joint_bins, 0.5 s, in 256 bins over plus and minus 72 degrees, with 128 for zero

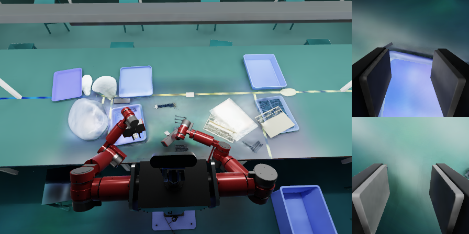R joints 151 -113 16 43 -139 63 26, 412 32 47, 35 30 -89, 65 -76 0, 34. L joints -124 -96 132 -93 -33 124 103, 392 250 133, -17 -6 -98, -35 94 0, 35. Camera -139 6 1376, 48 -3 -88, -4 -100 1

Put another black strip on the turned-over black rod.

123 118 132 115 120 127 127 113 128 128 128 128 128 128 128 114
